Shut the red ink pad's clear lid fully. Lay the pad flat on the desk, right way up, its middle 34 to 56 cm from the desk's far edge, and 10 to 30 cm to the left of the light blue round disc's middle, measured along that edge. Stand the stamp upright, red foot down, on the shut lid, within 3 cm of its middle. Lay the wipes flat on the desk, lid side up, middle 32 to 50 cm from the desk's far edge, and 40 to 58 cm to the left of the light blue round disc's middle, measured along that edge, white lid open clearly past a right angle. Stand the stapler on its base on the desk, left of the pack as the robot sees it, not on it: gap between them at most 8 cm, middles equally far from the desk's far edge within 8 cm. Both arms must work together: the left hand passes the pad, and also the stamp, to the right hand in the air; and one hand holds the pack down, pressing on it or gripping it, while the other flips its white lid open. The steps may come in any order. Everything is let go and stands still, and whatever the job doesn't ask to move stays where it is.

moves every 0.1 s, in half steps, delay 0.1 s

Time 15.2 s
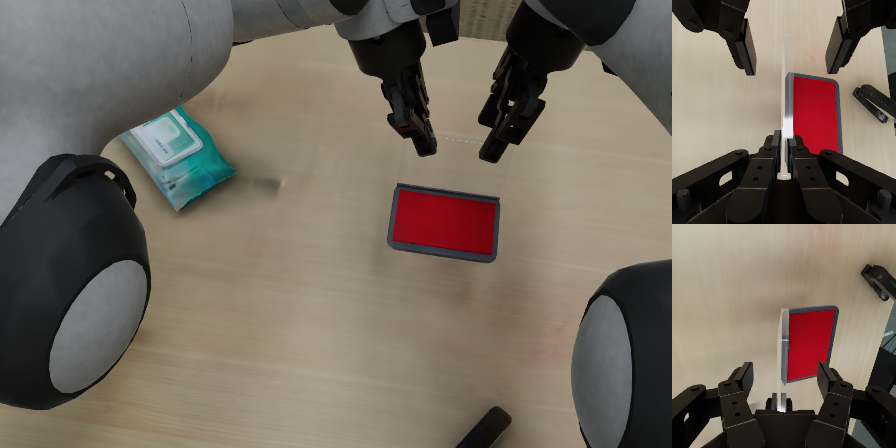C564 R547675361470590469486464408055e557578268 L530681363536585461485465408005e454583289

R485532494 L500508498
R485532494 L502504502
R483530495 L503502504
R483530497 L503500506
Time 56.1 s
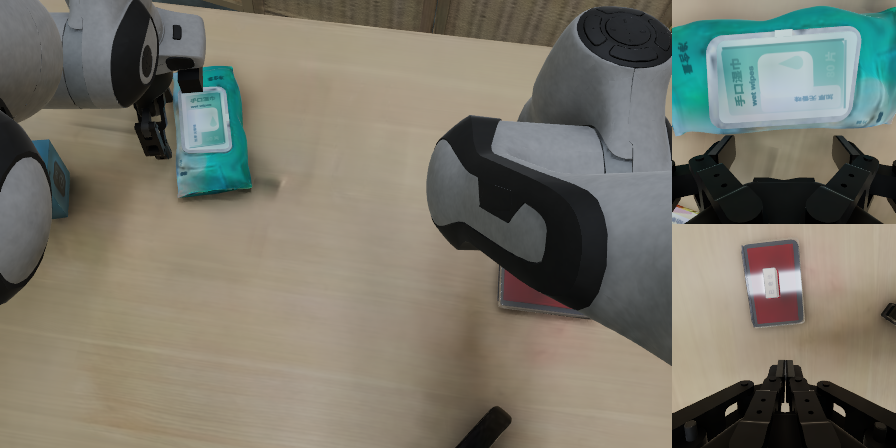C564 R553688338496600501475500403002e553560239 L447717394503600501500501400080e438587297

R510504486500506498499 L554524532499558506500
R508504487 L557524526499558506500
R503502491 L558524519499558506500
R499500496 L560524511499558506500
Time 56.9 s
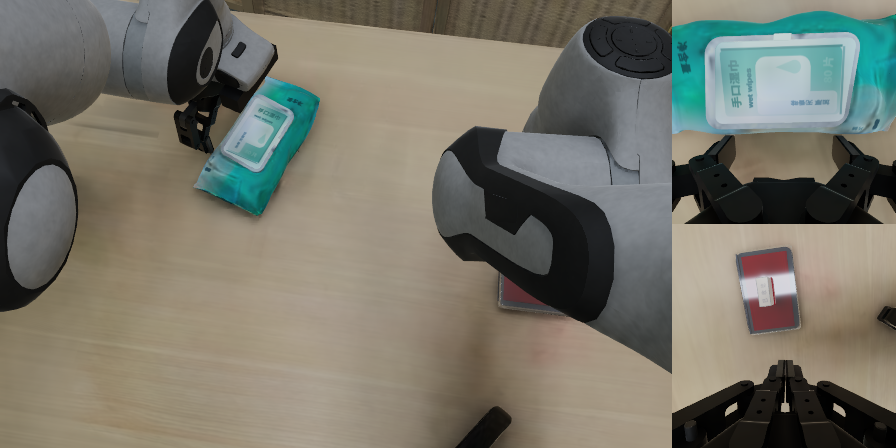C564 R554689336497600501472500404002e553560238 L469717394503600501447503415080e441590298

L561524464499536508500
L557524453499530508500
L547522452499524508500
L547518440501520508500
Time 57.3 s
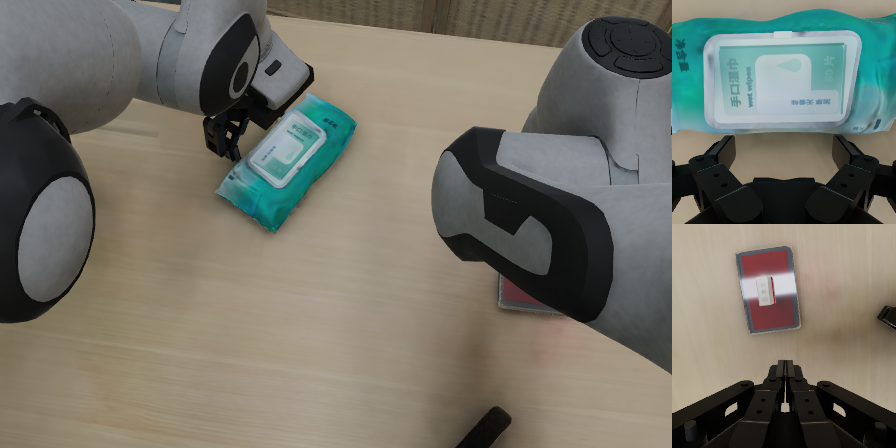C564 R554689336497600501472500404002e553560238 L479719389503600500435502424080e444589297

L546514432501516508500
L539510437503512506500
L538506429503500506500
L537504425503486508500
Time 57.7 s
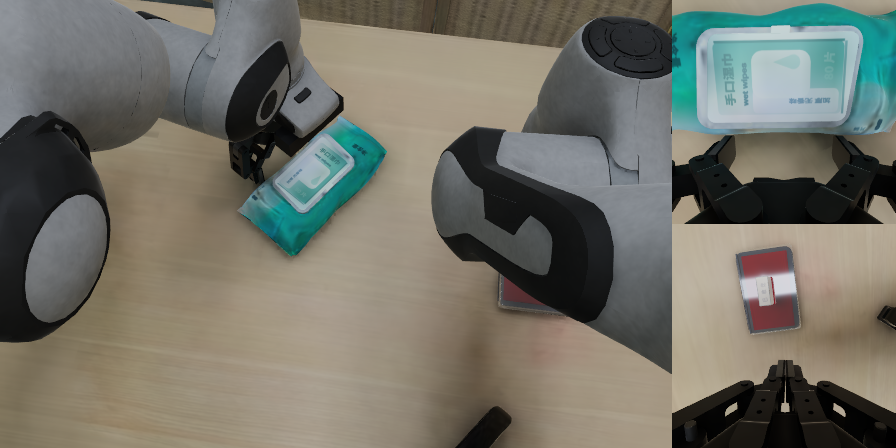C564 R554689336497600501472500404002e553560238 L488720380503600498431501428080e447587295

L530504431503480508500
L535502426505474507500
L535502426505468507500
L525500439505472505500
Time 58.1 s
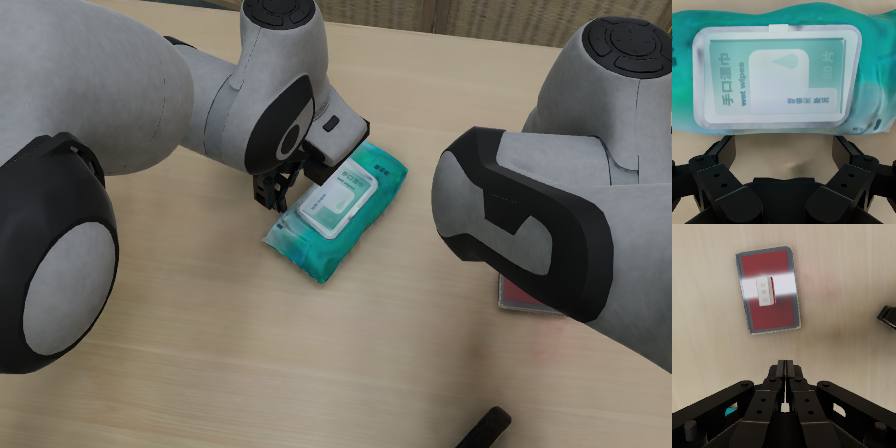C564 R554689336497600501472500404002e553560238 L495720369502600498440500420080e450584291

L522500446505468505500
L519500454505464505500
L518500459505464505500
L512500472505474503500
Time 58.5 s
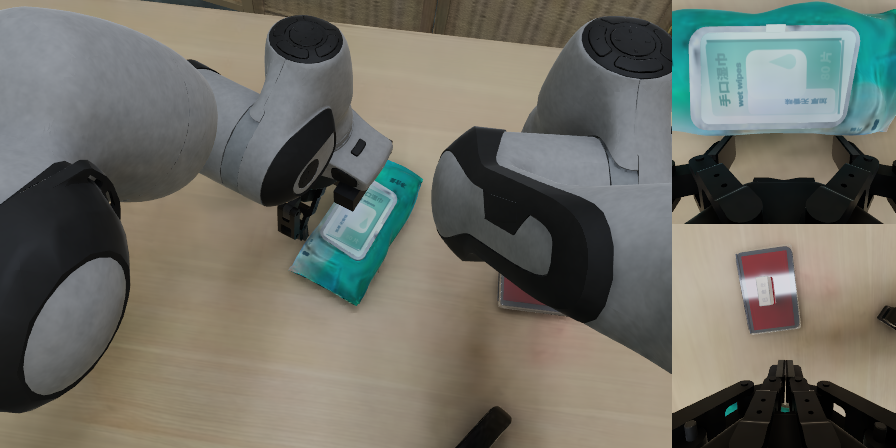C564 R554689336497600501472500404002e553560238 L499720361501600498452499412080e452581287

L512500476505476503500
L509500480504478501500
L509500482504478501500
L510502484504480501500
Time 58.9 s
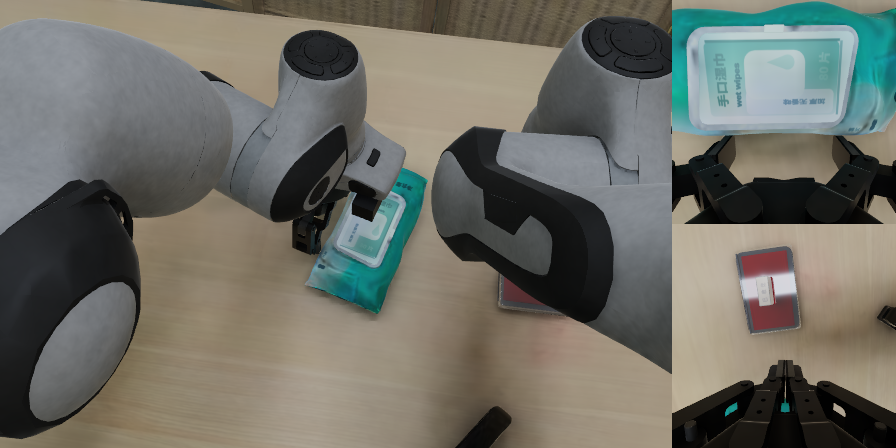C564 R554689336497600501472500404002e553560238 L502720357501600498461499408080e454580285

L512502484504480501500
L512502486504480501500
L512502486504482501500
L508502489504484501500
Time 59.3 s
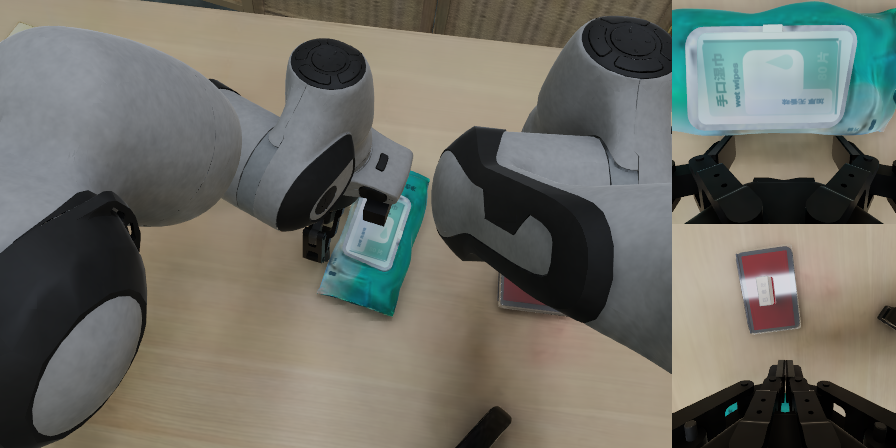C564 R554689336497600501472500404002e553560238 L504720355501600499468499405080e455579284

L505500493504488501500
L502500498504490501500
L500500500504492501500
L498500500504494501500
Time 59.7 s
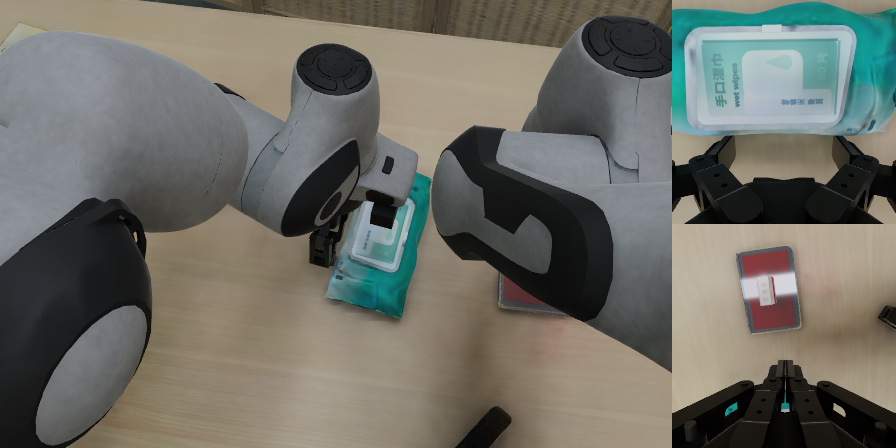C564 R554689336497600501472500404002e553560238 L504720354501600499470499405080e456579283

L498500500504494501500
hold
hold
hold
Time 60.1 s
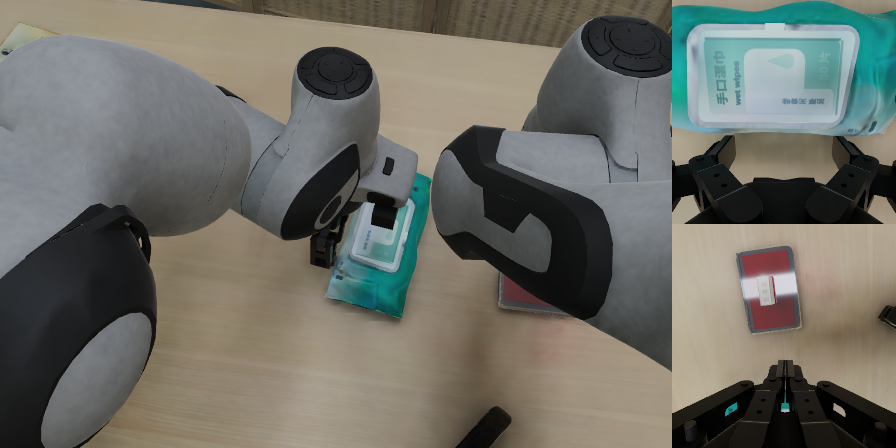C564 R554689336497600501472500404002e553560238 L504720354500600500473500404080e457579283

hold
hold
hold
L496476501493514493500
L492452501485526484500
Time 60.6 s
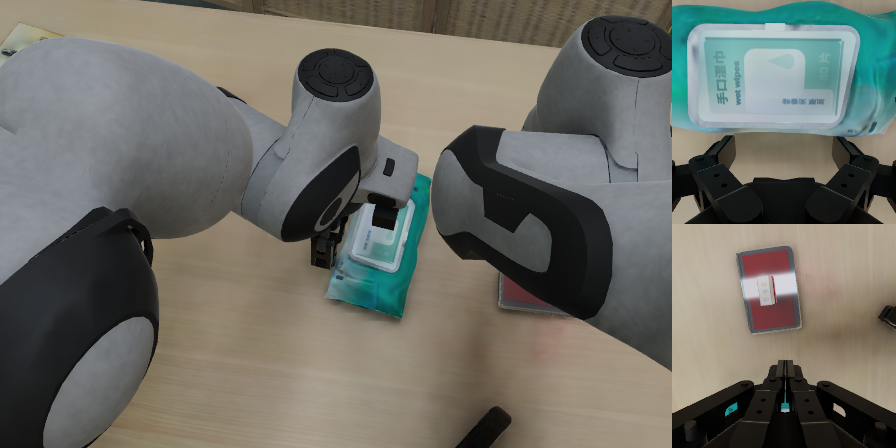C564 R554689336497600501472500404002e553560238 L504720354501600500473501404080e455578282

L492432503478538475500
L489418506473544472500
L500422516473546470460
L518434526473546470460
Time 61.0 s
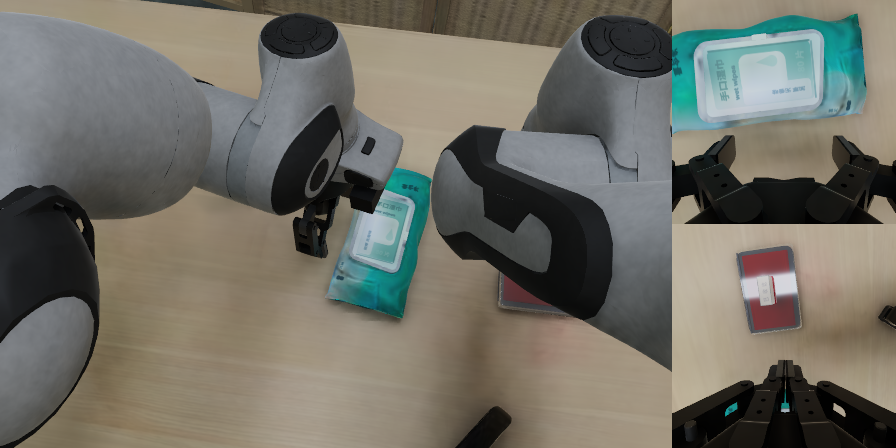C564 R554689336497600501472500404002e553560238 L503710354512599489456495410079e449576282

L544458538475548468460
L564476547473548468460
L578494559472548466460
L585506566470548464462
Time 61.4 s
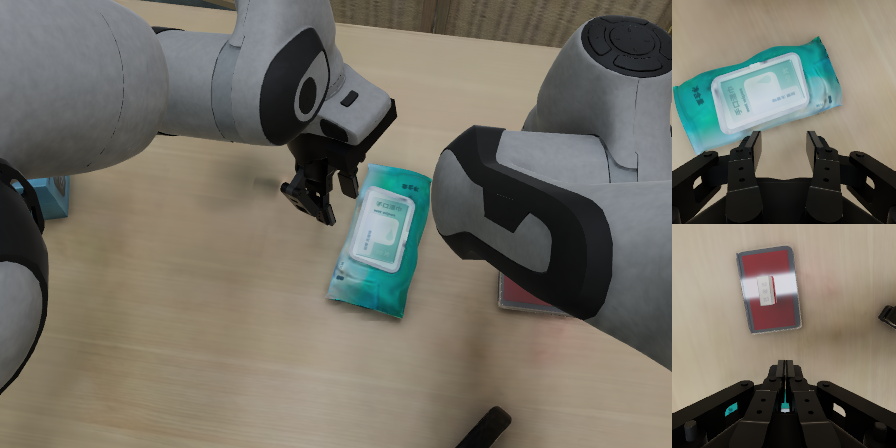C564 R554689336497600501472500404002e553560238 L507702356520595474437492423025e445578287

L586512574470546462475
L583512576470546460490
R478508514 L575510575472540462500
R454518529 L564508573474536466500
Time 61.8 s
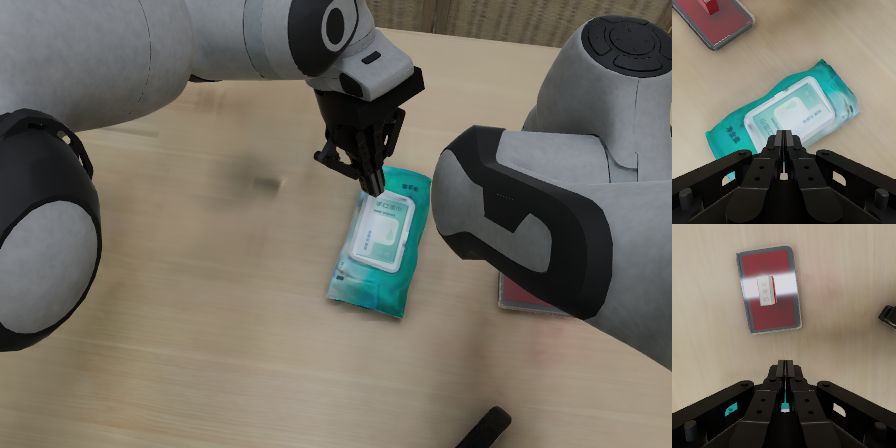C564 R554689336497600501473500404002e553560239 L519701362525587457420493440001e447592298

R439526540 L553508567477532469500
R427538550 L537518557484524476499
R423548554 L524530549489518481499
R429548554500504500499 L512536539494514487499
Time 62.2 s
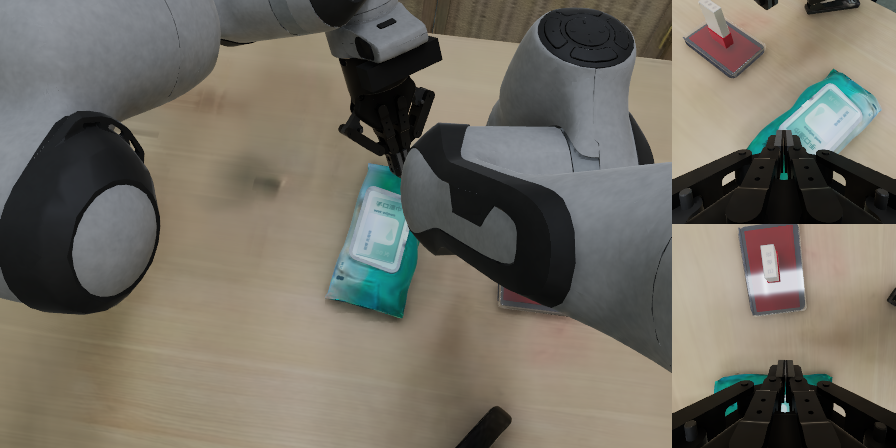C564 R544692341497600501474500404002e551562244 L527702368528579446413497451001e450608306

R442550543 L502544528495512491499
R455548535 L494550523497508492499
R468546525 L487558520499506494499
R474540518 L482560517499506496499
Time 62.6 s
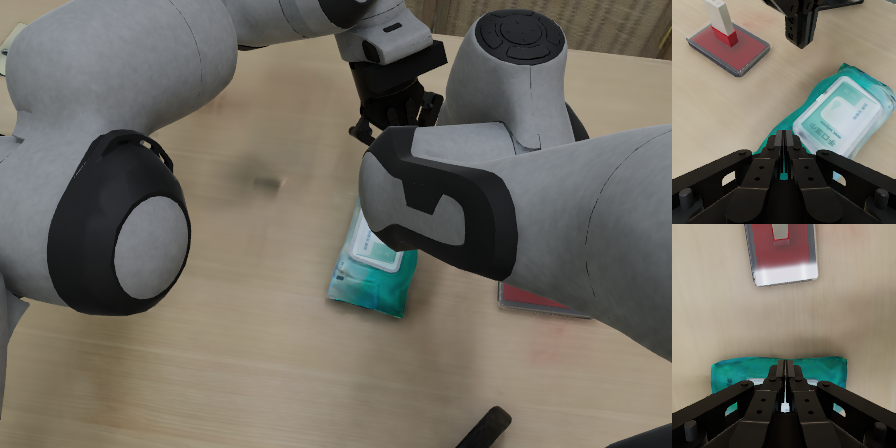C564 R536699346497600500473499404002e550566252 L529708368529577443412498453001e453617308

R480534513 L483558519501506496499
R485522510 L483546523504504497499
R487518510 L486542525506504497499
R487514510 L486546525506504497499
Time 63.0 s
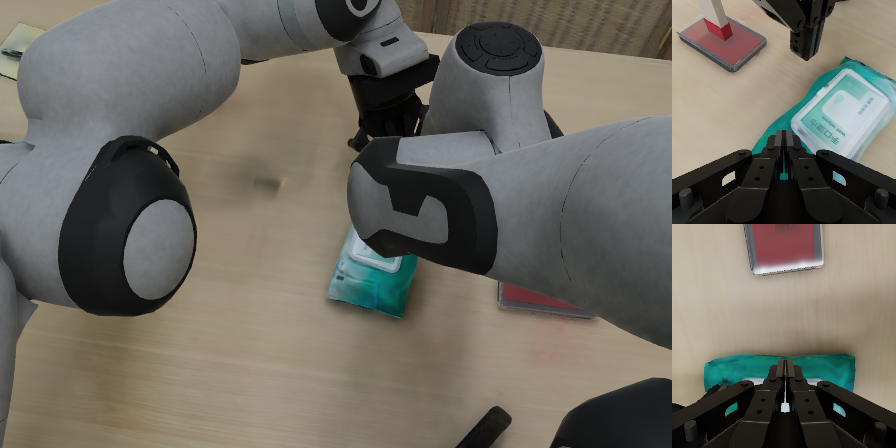C564 R534703347497600500473499404002e549568255 L529711368529576441412498453001e453619309

R487514508 L486552525506504497499
R487516508 L485558523506504497499
R487516508 L485562523506504497499
R489516508 L485568523506504497499
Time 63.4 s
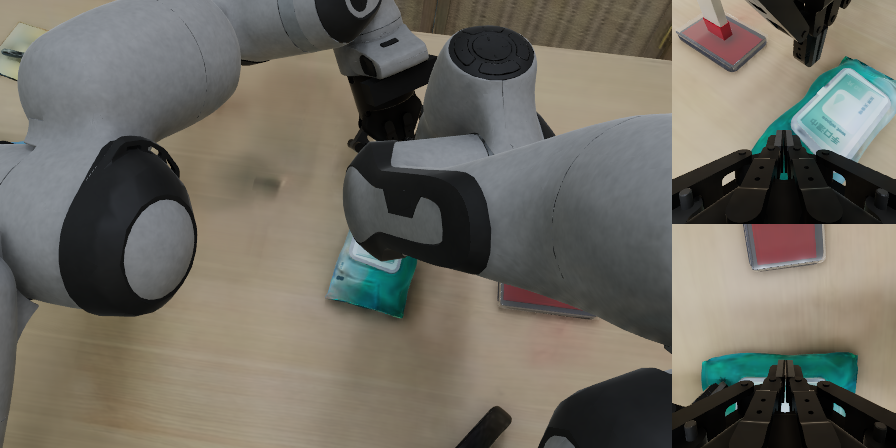C564 R533705347497600500473499404002e549569257 L529712367529576441411498454001e453620309

R489516508 L485570523506504497499
R491512507 L485570523506504499499
R493510507 L485570523506504499499
R495506507 L485570523506504499499
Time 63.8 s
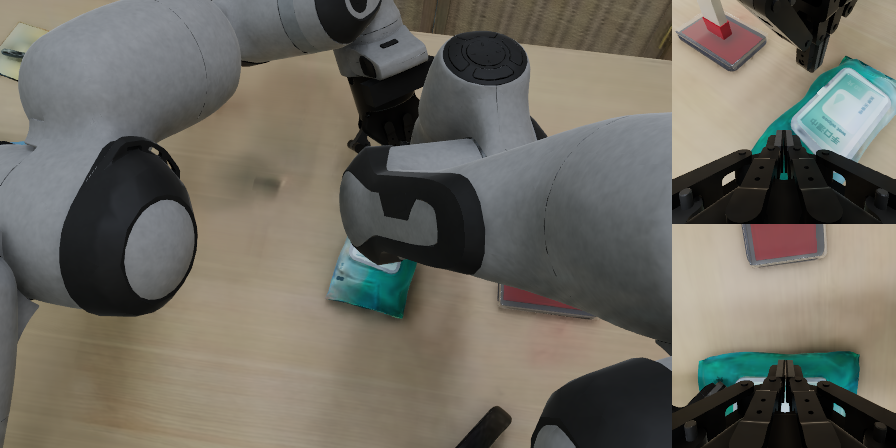C564 R532706347497600500473499404002e549570258 L529712367529576441411498454001e453620309

R495504507 L485570523506504499499
R495502507 L485570523506504499499
R495502507 L485570523506504499499
R497504507 L485570523506504499499
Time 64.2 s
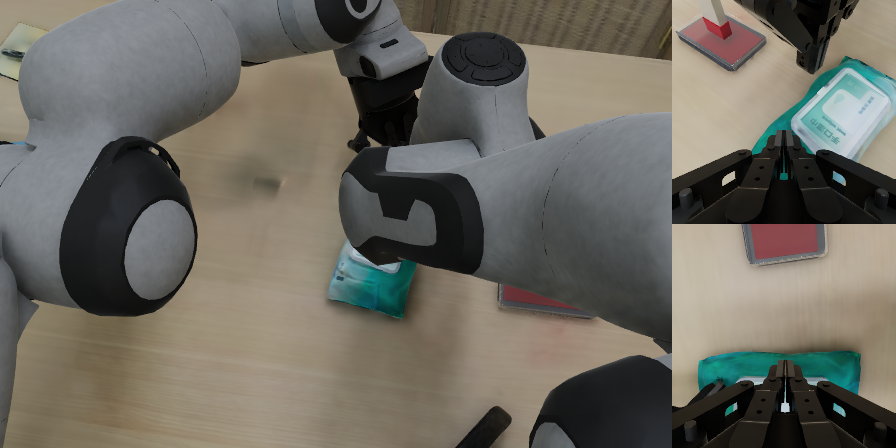C564 R532706347497600500472499404002e549570258 L529712367529576441411498454001e453620309

R499504504 L485570523506504499499
R500504502 L485570523506504499499
L485570523506504499499
L485570523506504499499
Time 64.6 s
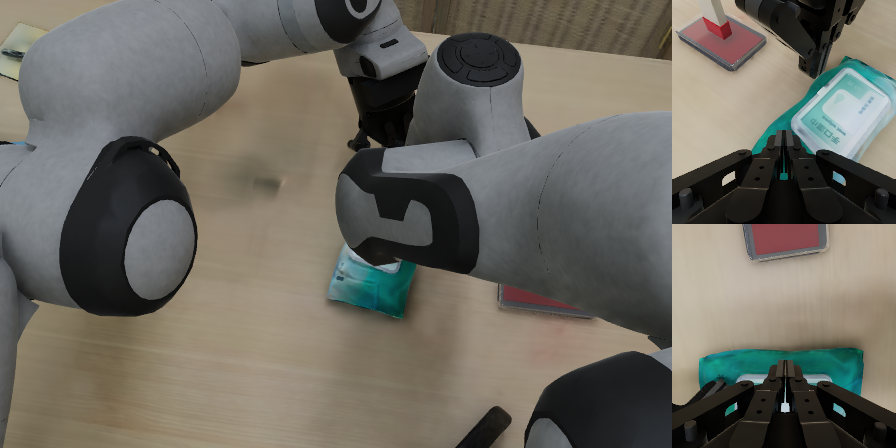C564 R531707348497600501472500404002e548570258 L529712367529576441411498454001e453620309

L485570523506504499499
L485570523506504499499
L485570523506504499499
L485570523506504499499
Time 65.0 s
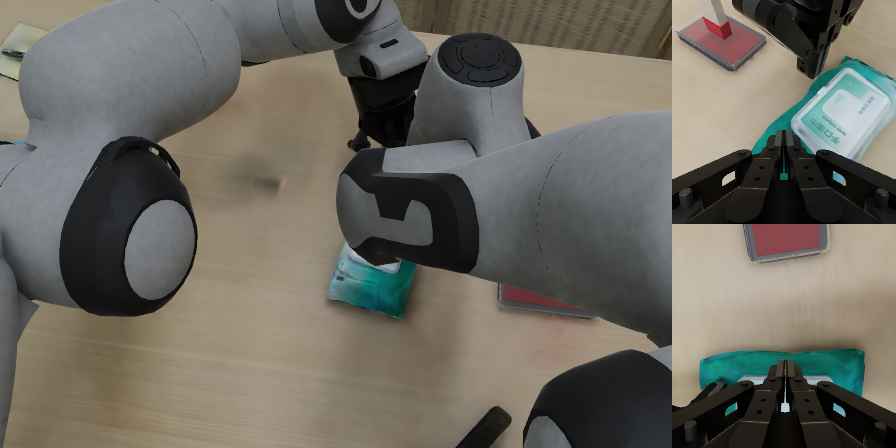C564 R532707348497600501472500404002e548571259 L529712367529576441411498454001e453620309

R496510501 L485570523506504499499
R494522503 L485570523506504499499
R492530503 L485570523506504499499
R491532505 L483570523506504499499
R493530505 L483570523506504499499
R495522507 L485570523506504499499
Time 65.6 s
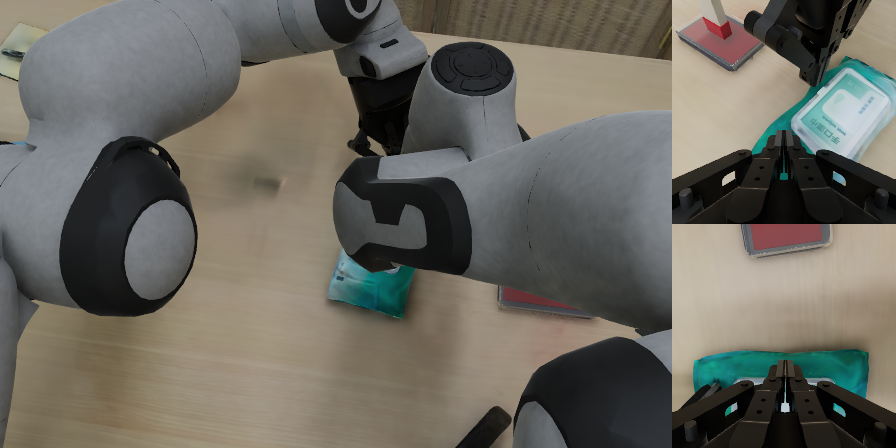C564 R530711348497600501472500404002e548572261 L529712367529576441411498454001e453620309

R497518505 L485570523506504499499
R499516504 L483570523506504499499
R499520504 L483570523506504499499
R499520504 L483570523506504499499
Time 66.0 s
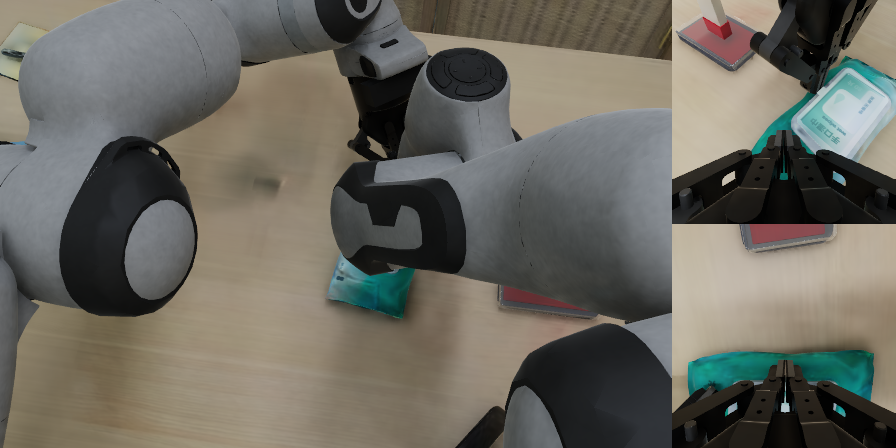C564 R530713348497600501472500404002e547573262 L529712368529576441411498454001e453620309

R499520504 L483570523506504499499
R499518504 L483570523506504499499
R499518504 L483570523506504499499
R499518504 L483570523506504499499
R499518504 L483570523506504499499
R499518504 L483570523506504499499
R499518504 L483570523506504499499
R499518504 L483570523506504499499
R491514505 L483570523506504499499
R483512509 L483570523506504499499
R477512510 L483570523506504499499
R472510513 L483570521506504499499
R474508512 L483570521504504499499
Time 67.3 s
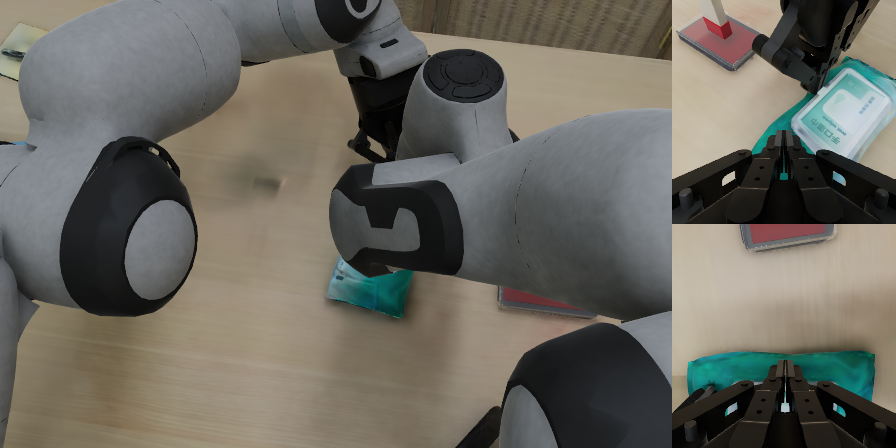C564 R530713348498600501472500404002e547573262 L529712368529576442411498454001e453620309

R475506510 L485570521504504499499
R479502509 L485570519504504499499
R481496507 L485570519504504499499
R483488505 L485570519504504499499
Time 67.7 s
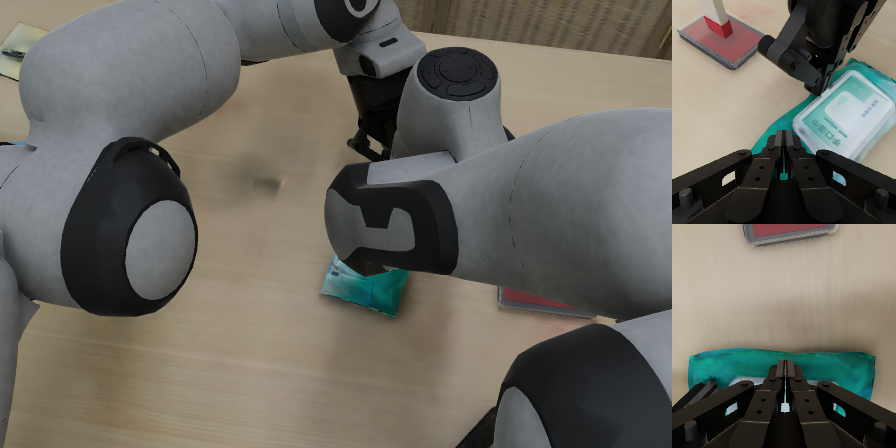C564 R529713349498600501472501404002e547573262 L529712368530576442412499453001e453620309

R486478504 L484570517504504499499
R488470502499500506499 L484570517504504499499
R488460500500500510499 L484570517504504499499
R486452500503500522499 L484570517504504499499
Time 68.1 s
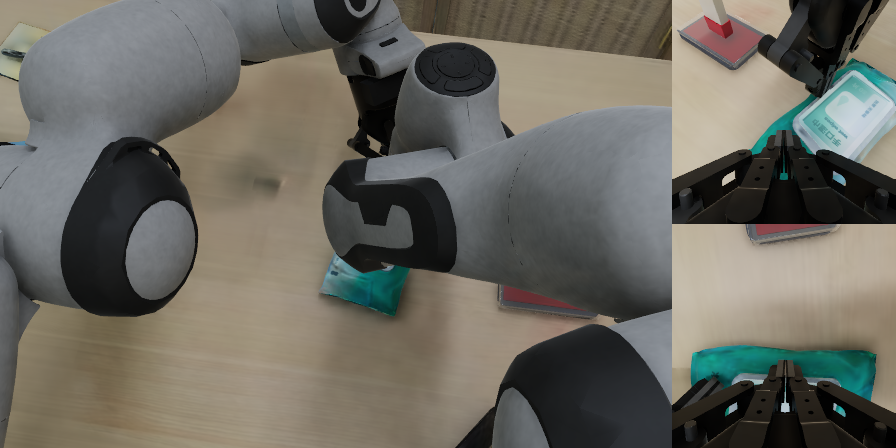C564 R528712350498600501472501404002e547573262 L529712368530576442412499453001e453620309

R484444500507500533499 L484570517504504499499
R478440501513498543499 L484570517504504499499
R474440500515498546499 L486570514504504499499
R460448502518498548499 L486570514504504499499
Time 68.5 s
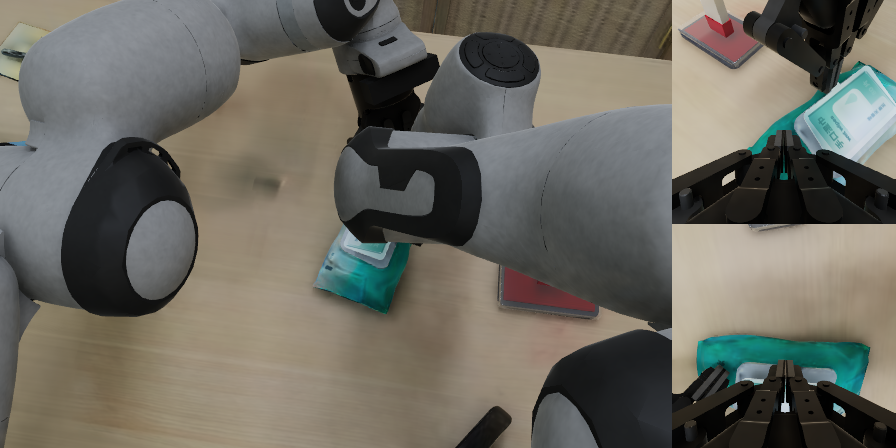C564 R526706351480598504471498404002e551572260 L528712369530576442412499453001e453620309

R446456504520498550499 L486570512504504499499
R434470502517498546499 L486570512504504499499
R434484502514498540499 L486570512504504499499
R443494501511498533499 L486570512504504499499
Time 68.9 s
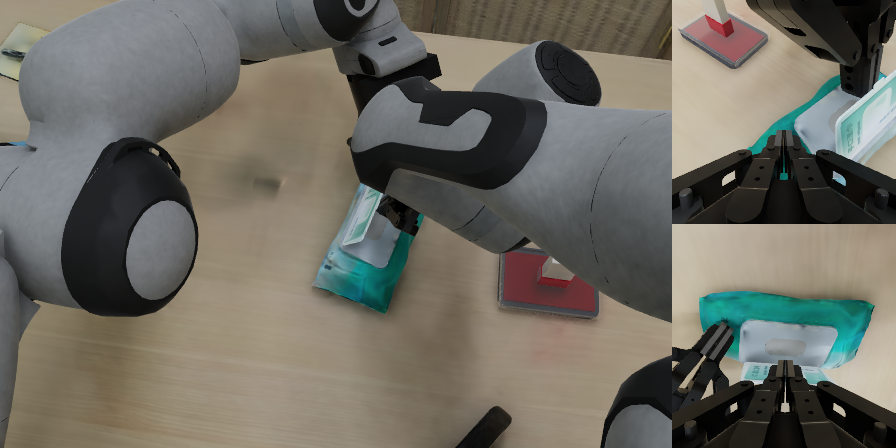C564 R518701354457590512471499404002e556571259 L528712369530576442412499453001e453620309

R450508504508498525499 L486570512504504499499
R458514504507498517499 L486570512504504499499
R463514508506498515499 L486570512504504499499
R467510511506498513499 L486570512504504499499
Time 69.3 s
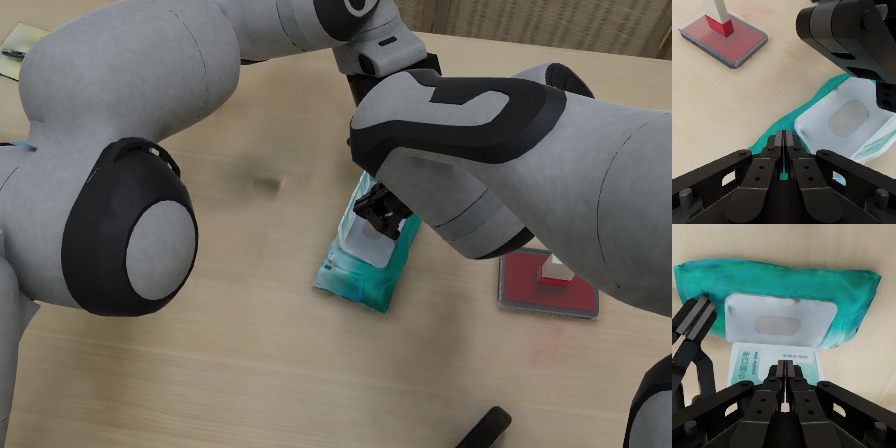C564 R512703354450585514471499404002e559572261 L528712369530576442412499453001e453620309

R472506513506498513499 L486570512504504499499
R476504512506500511499 L486570512504504499499
R476502512506500511499 L486570512504504499499
R476502512506500511499 L486570512504504499499
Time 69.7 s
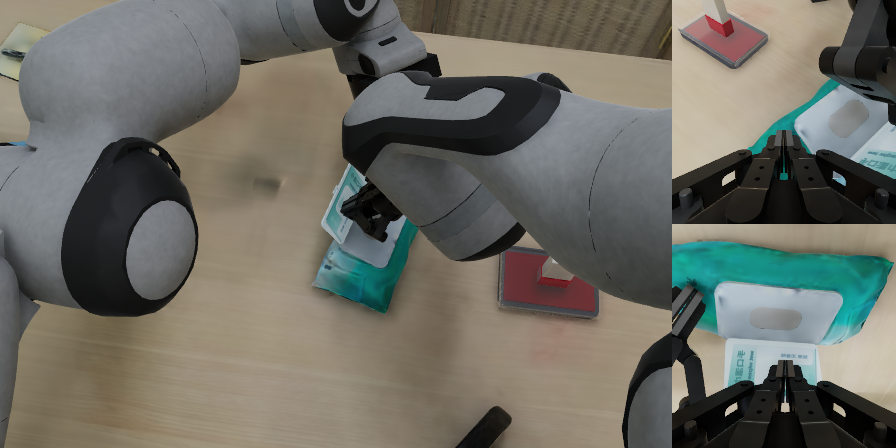C564 R509704355447584515471499404002e559574263 L528712369530576442412499453001e453620309

R477500510505498509499 L486570512504504499499
R483498509505498509499 L486570512504504499499
R489496506505498507499 L486570512504504499499
R493494505505500507499 L486570512504504499499
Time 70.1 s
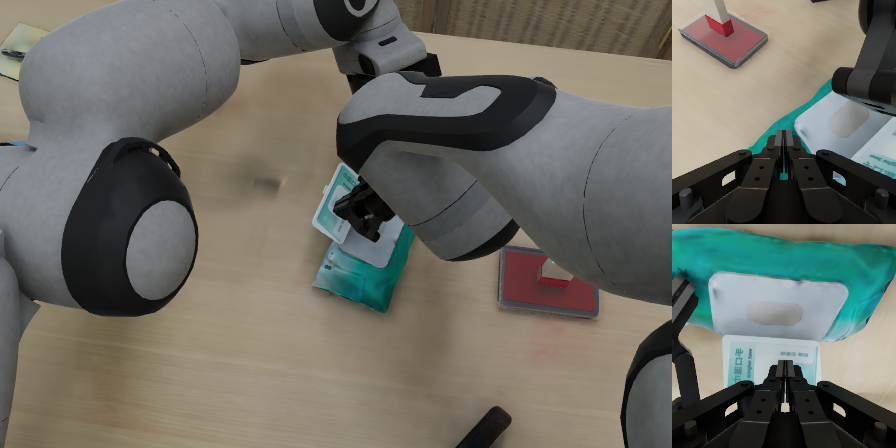C564 R507705355446583515471499404002e560576265 L528712369530576442412499453001e453620309

R493494505505500507499 L486570512504504499499
R493492505505500507499 L486570512504504499499
R494496503 L486570512504504499499
L486570512504504499499
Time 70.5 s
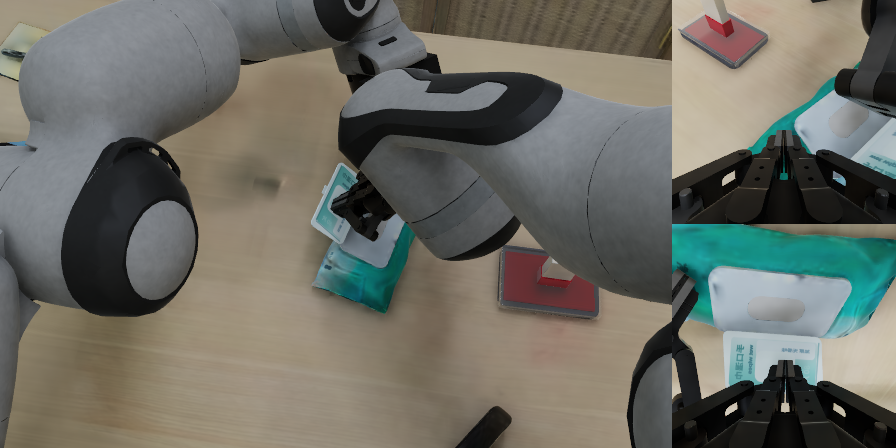C564 R506704356444581517471500404002e561576265 L528712369530576442412499453001e453620309

L486570512504504499499
L486570512504504499499
L486570512504504499499
L486570512504504499499
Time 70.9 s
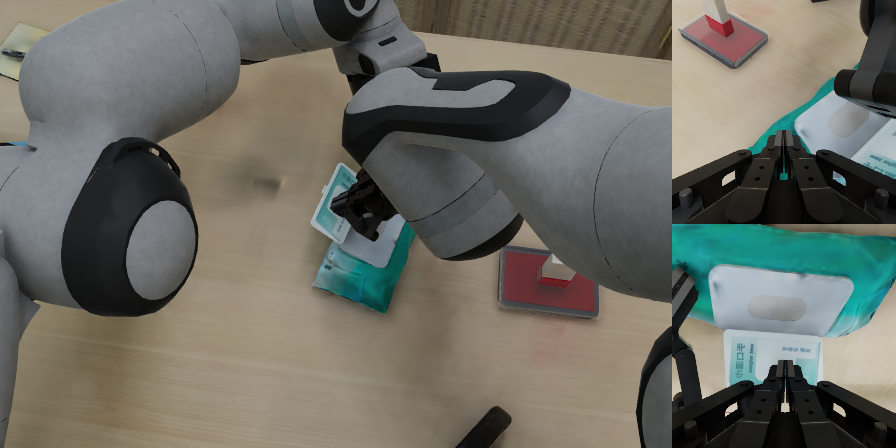C564 R506705356443581517471500404002e562576265 L529712369530576442412499453001e453620309

L486570512504504499499
L486570512504504499499
R525486494501490494499 L488540516504504499499
R551472488502482488499 L491510518504504499499
R574460480501474484499 L493482519504504499499
R581454459501470480540 L493452521
R580452441503468477540 L493426521
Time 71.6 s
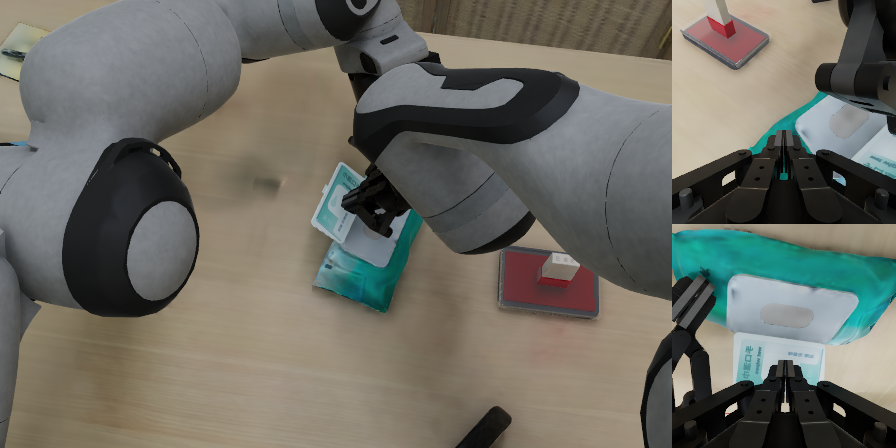C564 R512702356446583514480504402002e562574263 L530710369530576443411500453001e453619309

R573456424502466475540 L489406520
R561466399500466474540 L470402517500500502540
R555474382500466474539 L452406514501496504540
R549480375500468474528 L438416508501492504540
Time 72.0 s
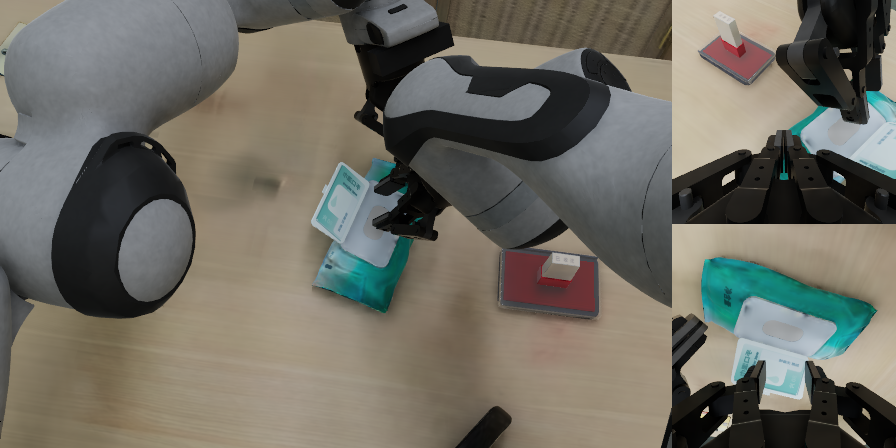C564 R520698350451587509496508400045e560569255 L530697371530578445411501454014e452614307

R550484369500468472517 L413438497499488504540
R552484366500468472506 L393456488499484506540
R552484366500468472500 L384470484501482506540
R554482368500468472500 L382478480501480506531
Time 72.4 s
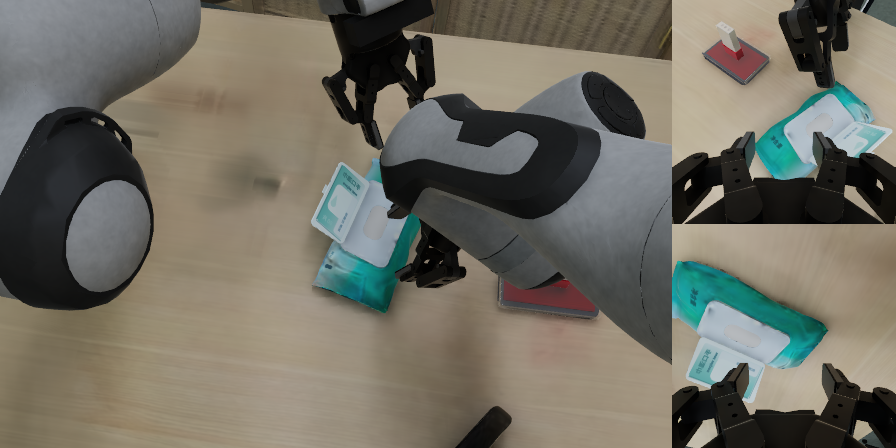C564 R523697337457590505511510401062e556564247 L521689373530579447413500450054e447604305

R554482368502468471500 L383480478503480506520
R553482370502468471500 L385480477505480505508
R552482368502468471500 L385478477505482505500
R550482369502470471500 L387478477507484503500
